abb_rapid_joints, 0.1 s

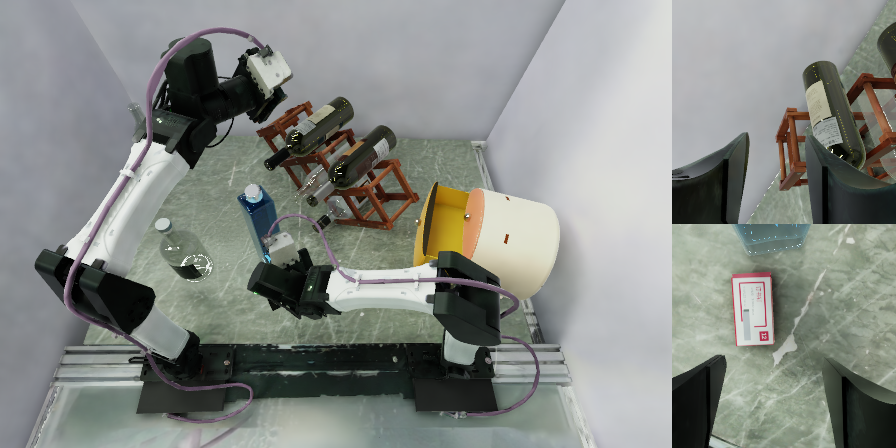R joints 76 103 69 -25 31 38, 169 77 85, 62 29 -73, 46 -89 3, 69. L joints -21 93 103 -19 23 39, 447 90 430, 71 -69 -14, -63 -54 -57, 40. Camera -126 -3 854, 52 -4 -85, -1 -100 4
T_ROB_R: MoveAbsJ [75.8,103.4,69.1,-24.7,31.2,38.2], vmax, fine, tool0;
T_ROB_R: g_MoveTo 68.9;
T_ROB_L: MoveAbsJ [-21.1,93.3,103.4,-19.4,23.1,38.6], vmax, fine, tool0;
T_ROB_L: g_MoveTo 40.0;

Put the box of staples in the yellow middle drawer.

T_ROB_R: MoveAbsJ [76.7,105.7,68.9,-20.6,30.8,36.9], vmax, fine, tool0;
T_ROB_R: g_MoveTo 69.9;
T_ROB_L: g_MoveTo 40.2;
